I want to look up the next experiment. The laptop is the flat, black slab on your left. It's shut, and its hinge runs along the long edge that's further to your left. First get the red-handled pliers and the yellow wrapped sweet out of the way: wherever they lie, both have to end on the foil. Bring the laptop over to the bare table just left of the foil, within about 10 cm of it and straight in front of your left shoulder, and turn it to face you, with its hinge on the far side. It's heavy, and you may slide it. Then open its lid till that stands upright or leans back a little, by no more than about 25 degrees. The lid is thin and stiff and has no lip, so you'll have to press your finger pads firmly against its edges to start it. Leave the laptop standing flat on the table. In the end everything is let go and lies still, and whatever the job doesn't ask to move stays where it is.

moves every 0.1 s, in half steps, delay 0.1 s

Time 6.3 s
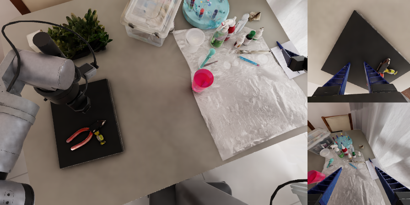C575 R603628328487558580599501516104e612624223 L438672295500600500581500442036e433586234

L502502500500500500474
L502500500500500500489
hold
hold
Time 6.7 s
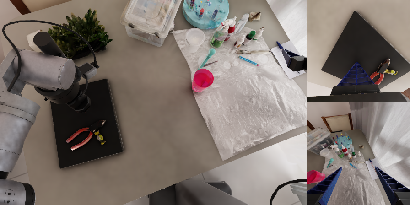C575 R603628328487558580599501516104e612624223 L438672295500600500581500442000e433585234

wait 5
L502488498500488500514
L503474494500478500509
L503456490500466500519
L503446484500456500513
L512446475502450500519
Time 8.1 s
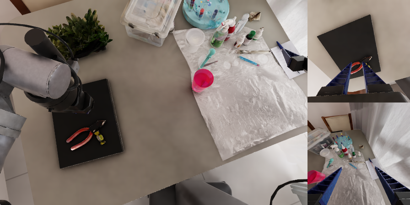C575 R603628328487558580599501516104e612624223 L446657284500600501600500508037e429579224

L536482431500444500505e485468446
L531484438500452500506
L529486448500458500500
L521490462500468500500
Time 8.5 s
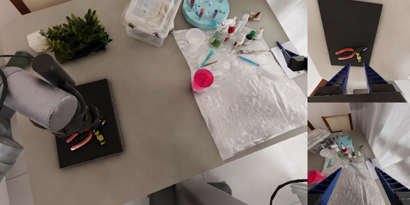C575 R603628328487558580599501516104e612624223 L452653271500600501589500545044e427576215

L515494471500478500500
L505496486500488500500e497486492
L500498496e496484500
hold
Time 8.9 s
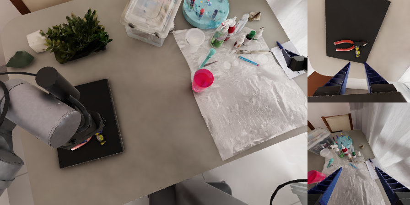C575 R603628328487558580599501516104e612624223 L454653268500600501585499553044e427575211

hold
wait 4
L500520500
L500538498
L504552498
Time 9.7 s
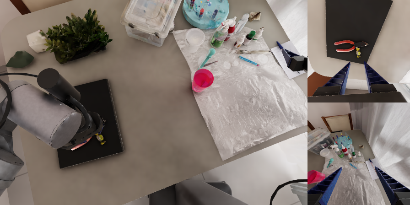C575 R603628328487558580599501516104e612624223 L454655267500600500585500553044e427575211

L504556500
L504554500500502500500
L504550500
L504542502
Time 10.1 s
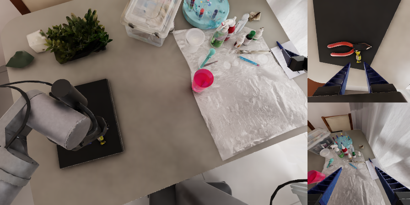C575 R603628328487558580599501516104e612624223 L454666267499600500585500553044e429581211

L502536502
L500522502
L502514502
L502506504500500500494
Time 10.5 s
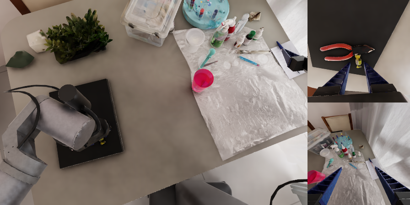C575 R603628328487558580599501516104e612624223 L454672267500600500585500553044e430584211

L502502502500500500494
L502502502500500500488
L502502502500500500488
L500502500500500500488
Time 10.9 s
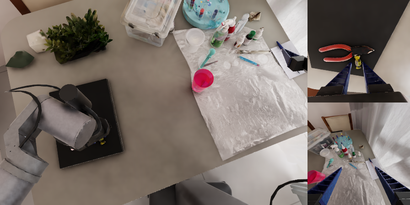C575 R603628328487558580599501516104e612624223 L455673268500600500585500553031e430585211

L500502498500500500488
L498500498500500500488
L498500498500500500488
L500502498500500500490
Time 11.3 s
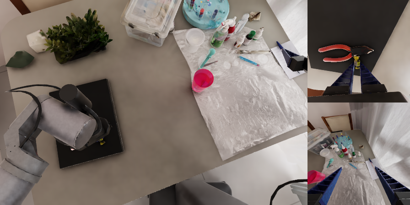C575 R603628328487558580599501516104e612624223 L455673268500600501585500553018e430585211

L500500500500500500491
L500500500500500500494
L500500500500500500494
L500500500500500500504
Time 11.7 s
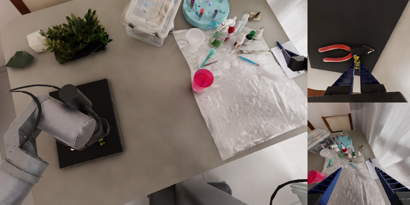C575 R603628328487558580599501516104e612624223 L455673268500600501585500553017e430584211

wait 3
L504480498
L510458499
L548452506502504500500
L584460507502508500500
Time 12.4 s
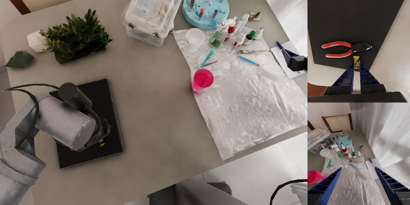C575 R603628328487558580599501516104e612624223 L457668267499600500585501553017e430584212

L620478510502514498500
L632492509502514498500
L640498508502514496500
L638500506502514498500e550548593
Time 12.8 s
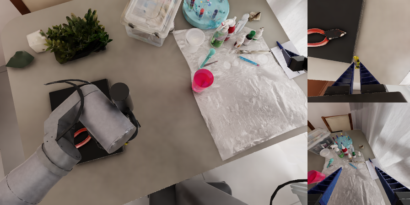C575 R603628328487558580599501516104e612624223 L483665267499600500588501547017e437594225

L638500506502514498500e559538602
L634498506502516500500
L634498506500514498500
L634500506500512498500
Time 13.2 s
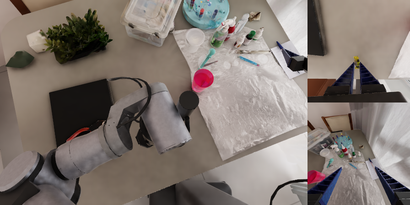C575 R603628328487558580599501516104e612624223 L511665268500600500592500539017e453604243

L630502507500512500500e603512587
L632502505500512500500e605498585
L628500509502512500500
L630500505502512500500
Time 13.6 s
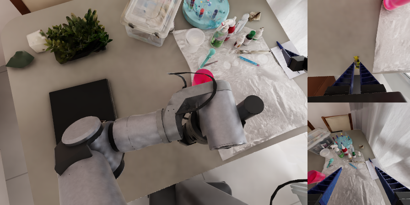C575 R603628328487558580599501516104e612624223 L538666268500600500595500532017e475607257

L616510504502510500500
L606520505500510500500e593472540
L564534506e553470535
L527542508
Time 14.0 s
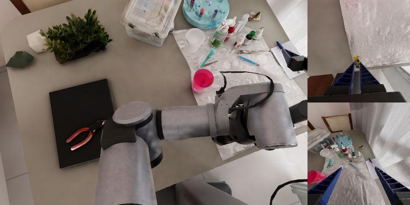C575 R603628328487558580599501516104e612624223 L558669268501600500596499526017e492607263

L506540503
L504532500e503486514
L500518500500500500527e498482518
L495504508502500502527
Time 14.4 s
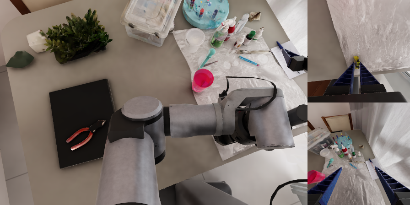C575 R603628328487558580599501516104e612624223 L560677269500600500597500526025e495604265

L500498504502500500518
hold
hold
hold
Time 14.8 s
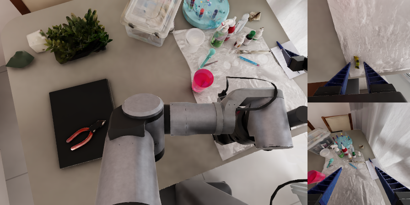C575 R603628328487558580599501516104e612624223 L560677269500600500597500526043e495603266

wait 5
L500478500
L500456500
L486428505500504500500
L465412505500508500500e466440545
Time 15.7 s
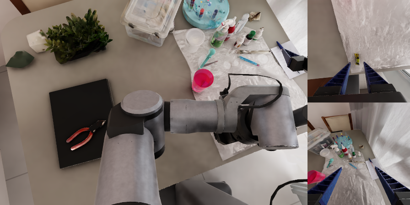C575 R603628328487558580599501516104e612624223 L559670269499600500597501525043e493601268

L427432510502522498500e424432544
L392460513504538498500
L373480505500540500505
L375484501500538500505
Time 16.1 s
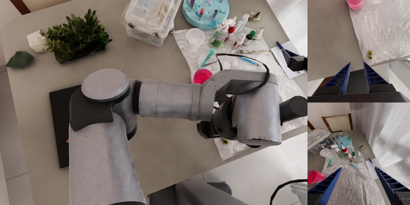C575 R603628328487558580599501516104e612624223 L538658271500600500600500503044e474588272

L375486503500536500500e378434475
L375486501498536498500e381426464
L371486507500536500500
L373488503500536500500
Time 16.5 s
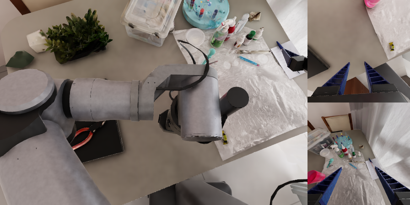C575 R603628328487558580599501516104e612624223 L512655272500600500597500475047e450575264

L375488503500536500505
L373488503500534500505
L373488505500534500505
L373488505500534502500
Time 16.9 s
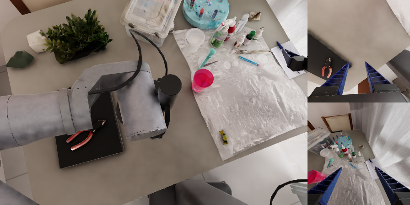C575 R603628328487558580599501516104e612624223 L489653272501600500587499451052e434561250

L371488507502534502500
L371488507502534500500
L381490504500528502500
L393492503498524502500
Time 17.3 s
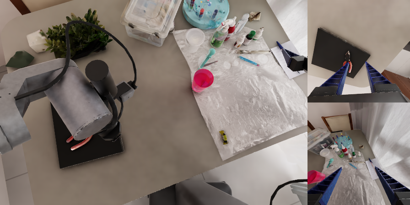C575 R603628328487558580599501516104e612624223 L461650274501600501569500428053e428545234

L421496503500518502500
L438496503500512502500
L472500498498506500500
L486502499
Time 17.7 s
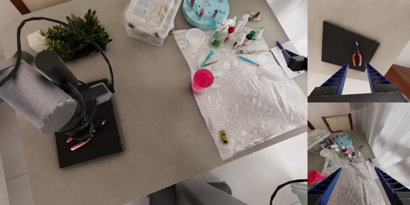C575 R603628328487558580599501516104e612624223 L449649274501600500561500421053e427540229

L498502498
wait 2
L498520500
L498536500
L502546496
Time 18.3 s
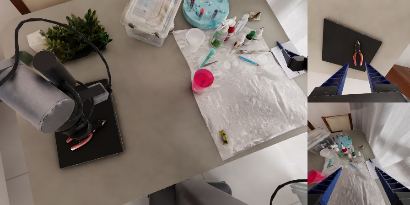C575 R603628328487558580599501516104e612624223 L448652275500600500561500421053e427541230

L500548496500502500500
L500550496
L500550496
L500548498
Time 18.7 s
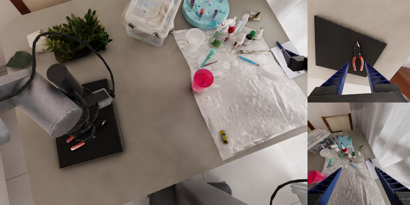C575 R603628328487558580599501516104e612624223 L448662274500600501560501420053e427547233

L500548498
L500542498
L500536496
L500526498
